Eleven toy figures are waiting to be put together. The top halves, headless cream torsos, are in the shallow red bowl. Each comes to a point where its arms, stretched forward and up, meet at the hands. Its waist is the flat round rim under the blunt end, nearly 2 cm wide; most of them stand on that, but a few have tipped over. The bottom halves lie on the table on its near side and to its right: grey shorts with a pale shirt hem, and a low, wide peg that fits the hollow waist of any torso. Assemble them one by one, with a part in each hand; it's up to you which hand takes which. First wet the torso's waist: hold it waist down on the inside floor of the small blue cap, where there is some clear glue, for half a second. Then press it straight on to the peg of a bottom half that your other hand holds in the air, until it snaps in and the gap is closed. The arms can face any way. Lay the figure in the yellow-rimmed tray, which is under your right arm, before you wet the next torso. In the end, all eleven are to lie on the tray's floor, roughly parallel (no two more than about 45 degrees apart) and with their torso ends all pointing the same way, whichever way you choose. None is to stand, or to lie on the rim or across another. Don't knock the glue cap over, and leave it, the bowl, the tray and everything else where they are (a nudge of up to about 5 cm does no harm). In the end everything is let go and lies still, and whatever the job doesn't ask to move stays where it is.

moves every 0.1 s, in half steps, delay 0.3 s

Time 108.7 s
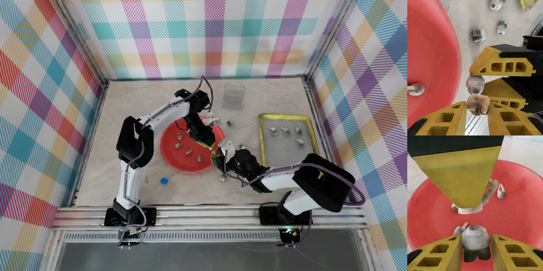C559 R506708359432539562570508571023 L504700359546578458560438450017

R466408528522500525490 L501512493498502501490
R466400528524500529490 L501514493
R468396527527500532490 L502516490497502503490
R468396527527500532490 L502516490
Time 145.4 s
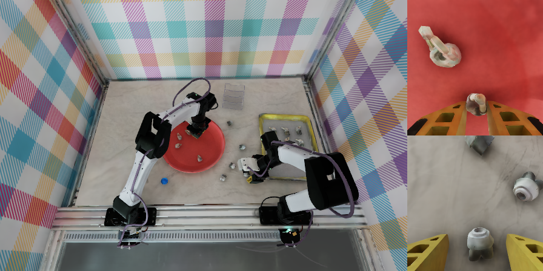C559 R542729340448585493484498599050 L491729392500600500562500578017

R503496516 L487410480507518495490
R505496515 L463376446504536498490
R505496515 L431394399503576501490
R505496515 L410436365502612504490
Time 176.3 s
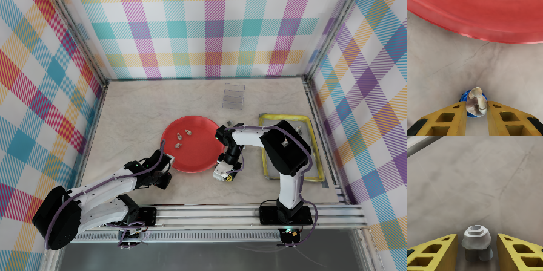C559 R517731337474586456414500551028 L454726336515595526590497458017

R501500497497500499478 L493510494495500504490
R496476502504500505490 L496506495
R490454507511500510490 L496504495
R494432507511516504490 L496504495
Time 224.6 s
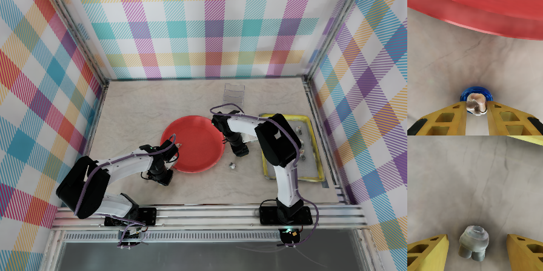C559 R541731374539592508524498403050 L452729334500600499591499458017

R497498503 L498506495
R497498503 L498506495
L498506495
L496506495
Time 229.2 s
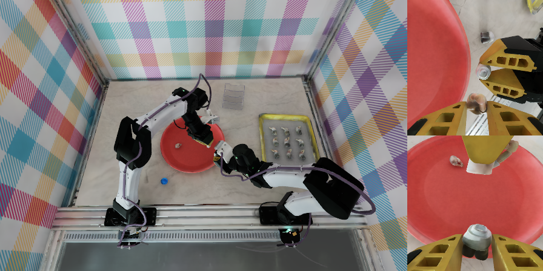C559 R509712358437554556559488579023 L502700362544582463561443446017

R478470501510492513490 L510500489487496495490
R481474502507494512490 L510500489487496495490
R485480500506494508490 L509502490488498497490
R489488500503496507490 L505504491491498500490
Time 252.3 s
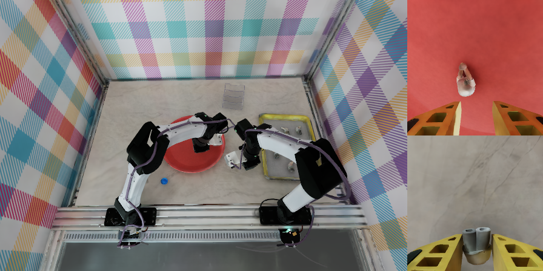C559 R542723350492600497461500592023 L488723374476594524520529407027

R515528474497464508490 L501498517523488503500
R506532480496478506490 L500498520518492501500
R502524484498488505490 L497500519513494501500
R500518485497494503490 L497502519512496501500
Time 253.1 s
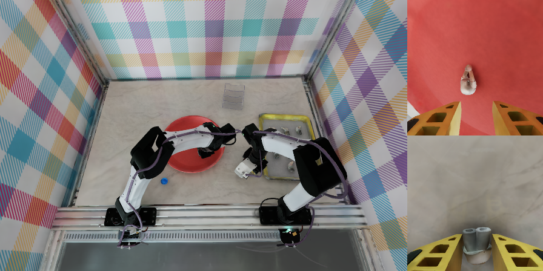C559 R547730347492599493429500570023 L491722373470587540526548416027

R503504481495500502490 L501504508
R501500488 L501504506
R499498494 L502500504
R500498496 L503496503
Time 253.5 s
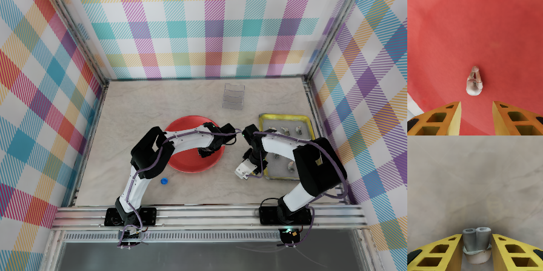C559 R548731346492599492428500570023 L491721375469585543527551418027

R500498496 L503496503
R500498496 L503496503
R500498496 L503496503
hold
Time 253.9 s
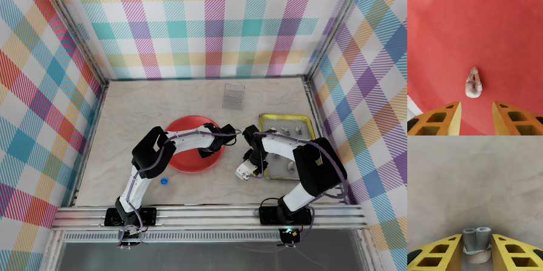C559 R548731346491599491428500570023 L490722375468584543526551418027

hold
hold
hold
R503498501499500498522 L497502499
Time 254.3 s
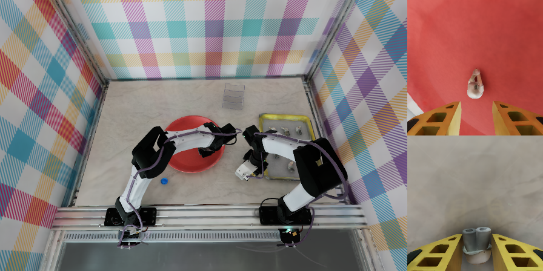C559 R547731345491599490428500570023 L491722375468584543527552419027

R501498502499500498522 L496504502502500499500
R503498501499500498519 L499508507505500496500
L500510511507502495500
L495514509505502498500
L487516506
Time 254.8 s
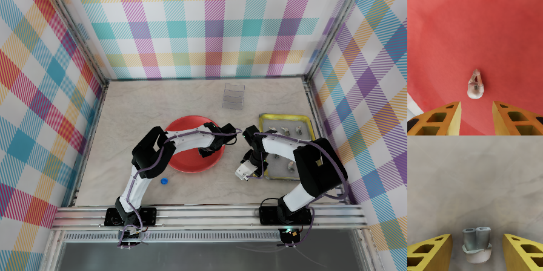C559 R547731345490599490428500570043 L491722376469584544527552419027

R501480502501504497500 L485516505
R500464504501508497500 L480516504
R500462509506536493500 L481514506
R499468513510564487500 L484514507
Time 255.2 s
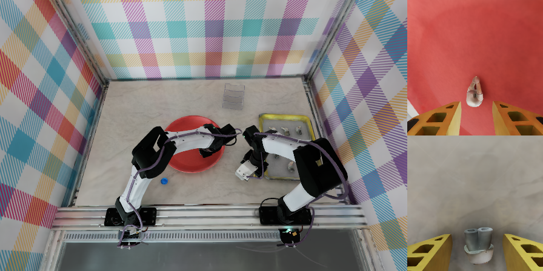C559 R548731344491599490428501570043 L492724376471584545528553420027

R505480511512596482500 L485512506
R506488513513616479500 L485514505
R507490512515620480500 L484516503
R509494511516618482500 L481516502500502504500
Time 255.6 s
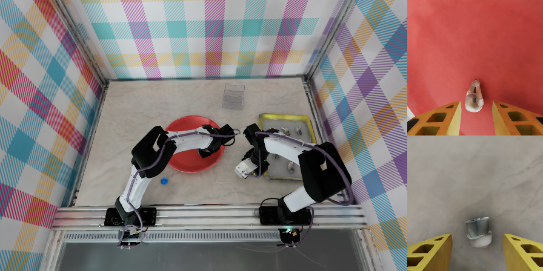C559 R548727345492599492441501581043 L491725377471584546529553421027

R509494509520614485500 L483514501500502504500
R508496508521612488500 L482514499499502507500
R508496508525612491500 L484512498499502507500
R507496512525612493500 L484512498498502505500
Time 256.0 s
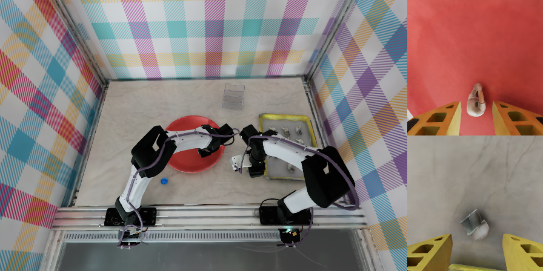C559 R548725345499600500490500600043 L491726378472584546529554421027

R506496515529610496500 L484512498498502505500
R505496515532610499500 L484512498498502505500
R503496516533608501500 L486510498498502505500
R502494519537608503500 L493504499
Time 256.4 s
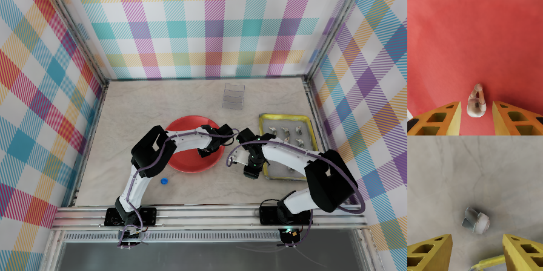C559 R549724344505600506540492591043 L490726378472584547529554421027

R501494522540608506500
R501492522543608507500
R500492524545608508500
R501490526547608512500
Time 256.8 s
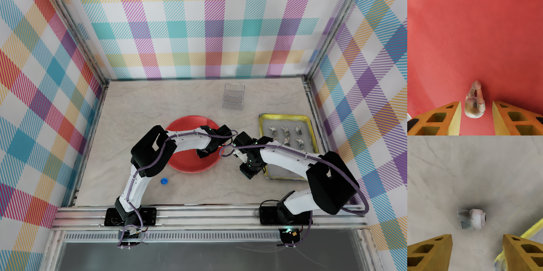C559 R549723344512599512578484561043 L489728378470583546527554420027

R501490526548606514500
R501490526551606517500
R499490527552604519500
R499490527555602520500
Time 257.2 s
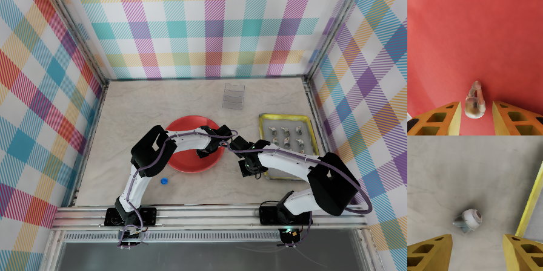C559 R549723343517597519597480515043 L489728378470583546527554420027

R497490528553596520500
R496492526553590520500
R495494524547576518500
R495498524542564516500
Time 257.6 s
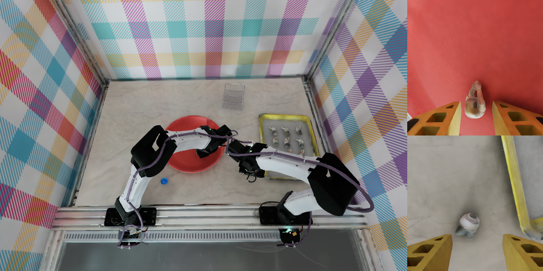C559 R549722344522594526593487466043 L489728378470583546527554420027

R496500521533548511500
R498504521527536508500
R497504519521522504500
R499506518517514499500
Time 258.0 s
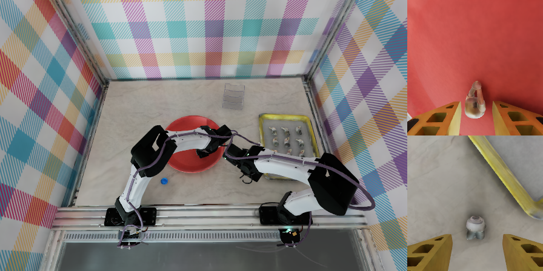C559 R548721344524591533576503436043 L489728378470583546527554420027

R499506518514508498500
R499506518514506496500
R499504518514504496500
R500504515512502497500
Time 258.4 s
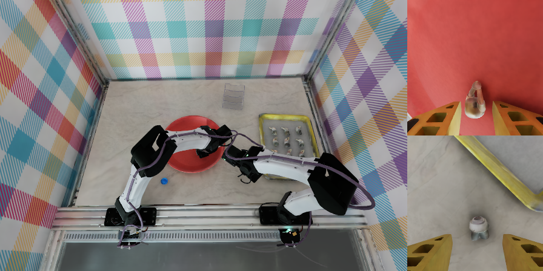C559 R547721345525590534569508428043 L489728378470583546527554420027

R500500511508500499500
R499500507
hold
hold
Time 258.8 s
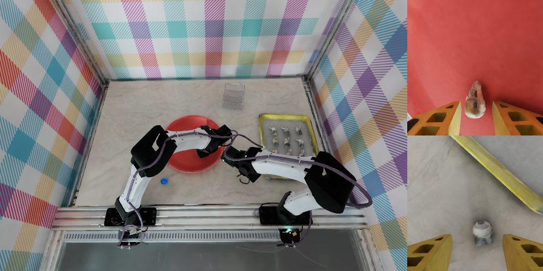C559 R547721346527589538567511427043 L489728378470583546527554420027

hold
hold
R500514496499498494508 L499500503
R500526496499496487508
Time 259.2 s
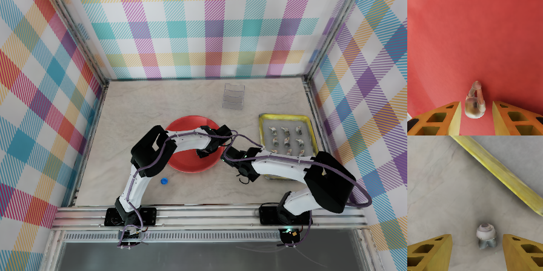C559 R547721347527588540567512427043 L489728378470583546527554420027

R501538493497496484500
R502542495495498485500
R503534497497500488500 L499500503500500500473
R504526498496500491500 L499500503500500500473
R502514499498500495500 L499500503500500500484
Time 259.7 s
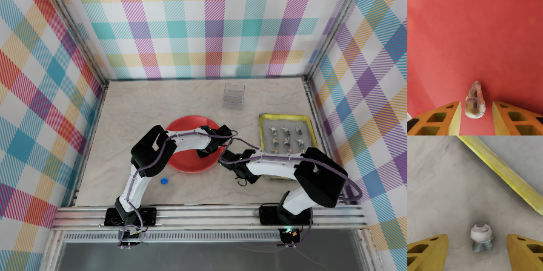C559 R547726346532586538570506429051 L489728378470583546527554420027

R502508499 L499500503500500500484
R502504499 L500500500500500500484
hold
L506476504504500494490
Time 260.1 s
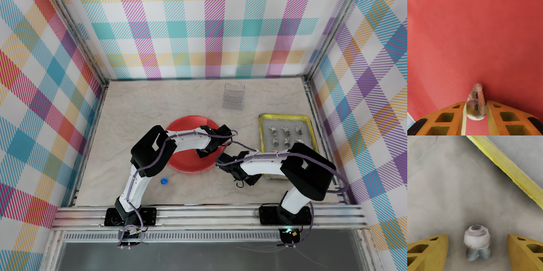C559 R548730345536586537570500429051 L488728378470583546527554420017

R505500498 L510452509508500488490
R505500496 L489412481515486476490
R505500496 L466372454521472464490
R504500498 L443374425535444436490
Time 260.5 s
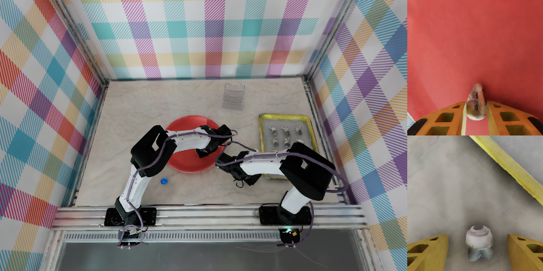C559 R547730346536586537570501429051 L488728378470583546527554420017

R504500498 L431398408545422414490
L432446401545416404490
L448468412546418396490
L453474424544420393490
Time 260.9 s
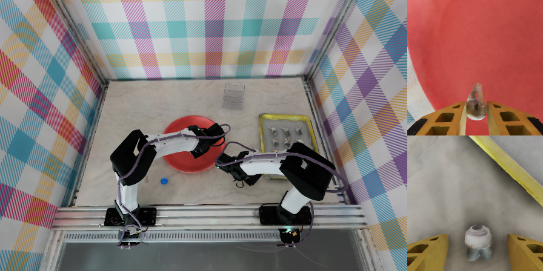C559 R547730345536586537570501429051 L480714371476583551548556432017

L449474424542422392490
L444488422536430399490
L439506417531438407490
L453538433521454425490
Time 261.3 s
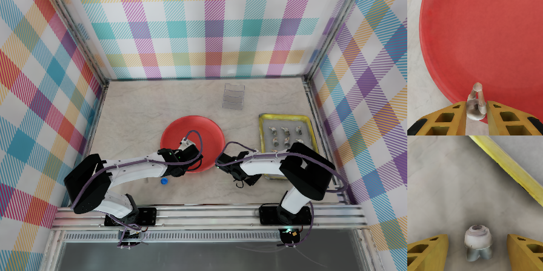C559 R547731345536586537570501429051 L465713353488580559586538466017

L464560448513468442490
L483556477509476461490
L505540496509484470490
L524508509509488472490
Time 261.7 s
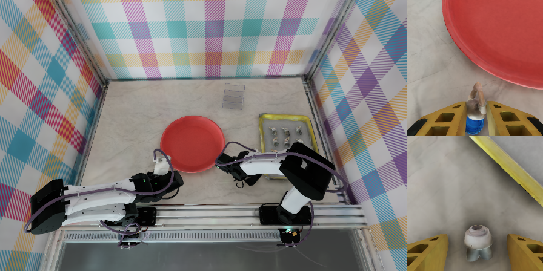C559 R547731345536586537570501429051 L454718339502573568599505491017

L526494510510494478490
L523486507509496481490
L518486505507496486490
L512490503506498489490
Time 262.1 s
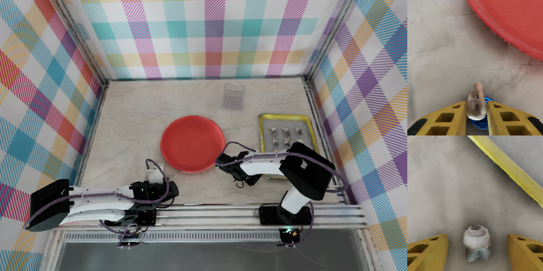C559 R548731345537585537570500429051 L451726337503572569600497498017

L511490504505498491490
L510492502505498491490
L505494502
L504496500
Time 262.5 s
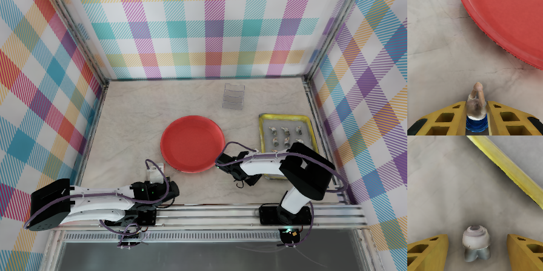C559 R548731345537585537570500429051 L452726337505571570600493499017

hold
hold
hold
hold
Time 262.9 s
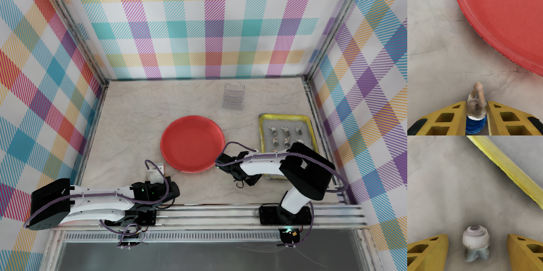C559 R548731345537585537570500429051 L453725337506570571600491500017

R500500500500500500460 L500502500
R500500500500500500460 L502504499501502502490
R500500500500500500467 L502506499
R500500500500500500478 L503508497
